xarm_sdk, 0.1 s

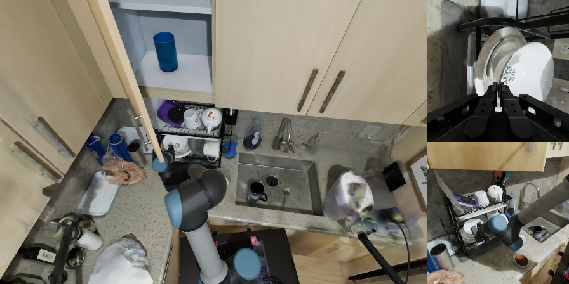R 589 428 169, 71 0 -70, 70 0 71, 5. Camera -156 133 1300, 60 4 -80, 6 -100 0
arm.set_servo_cartesian([588.8, 428.1, 168.8, 134.4, 0.2, 90.0])
arm.set_gripper_position(48)

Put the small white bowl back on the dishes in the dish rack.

arm.set_servo_cartesian([609.8, 428.1, 158.7, 137.4, -0.1, 90.0])
arm.set_gripper_position(2)
